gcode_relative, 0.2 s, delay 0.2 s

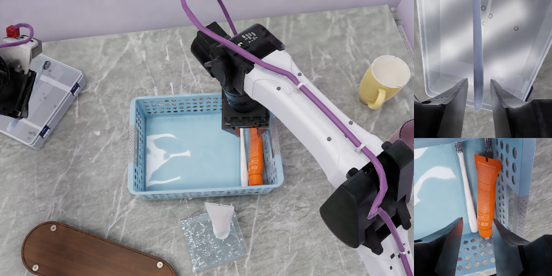R 413 -109 88, 15 -22 -96, -20 -96 19, 37. L 537 364 62, 36 -2 -93, -40 -91 -14, 30. Camera 134 15 743, 38 -6 -92, -14 -99 0

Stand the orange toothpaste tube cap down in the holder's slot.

T1 G91 G1 X0.8 Y0.3 Z-1.6 A0.2 B0.0 C-0.1 S36.0
T2 G91 G1 X-9.1 Y-3.1 Z18.8 A-1.5 B-1.1 C-1.1 S30.2
